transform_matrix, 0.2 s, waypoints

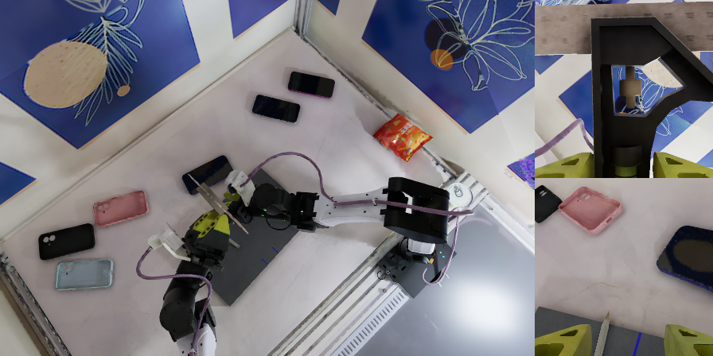R 426 5 111, 73 52 -44, 39 -85 -36, 33. L 354 43 321, 34 -90 29, -64 0 77, 27. Camera 195 58 999, 22 -20 -96, -66 -75 0
right matrix: 0.562 0.389 0.730 0.426 -0.095 -0.846 0.524 0.005 0.821 -0.364 -0.439 0.111; gripper: 0.033
left matrix: 0.689 -0.639 0.341 0.354 0.445 0.001 -0.896 0.043 0.572 0.769 0.285 0.321; gripper: 0.027

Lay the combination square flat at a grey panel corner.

right matrix: 0.582 0.545 0.603 0.412 -0.201 -0.622 0.757 0.004 0.788 -0.562 -0.252 0.181; gripper: 0.066
left matrix: 0.687 -0.645 0.335 0.354 0.440 0.002 -0.898 0.043 0.578 0.764 0.286 0.321; gripper: 0.000
